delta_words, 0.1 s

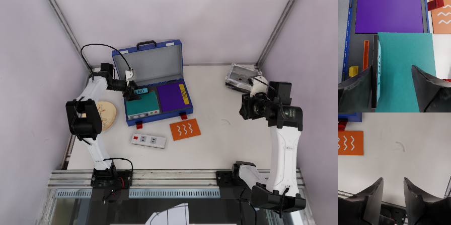R 299 678 399, -19 72 67, 97 1 26, 30. L -189 810 596, 87 46 18, 22 -3 -98, 59. Camera 962, -2 86 50, 100 3 0

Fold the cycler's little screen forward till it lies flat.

R right 0 tipaway 0 open 1 L right 6 up 6 near 21 tipaway 1 open 3
